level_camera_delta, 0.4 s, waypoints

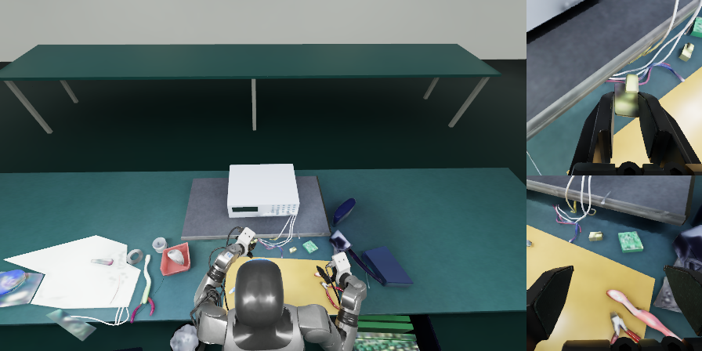R 270 956 370, -36 56 74, 91 6 41, 82. L -33 994 478, 48 65 59, 78 -1 -62, 19. Camera 1111, 1 75 66, 100 -1 0

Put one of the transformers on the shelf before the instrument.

R500500500 L479494556496479502485
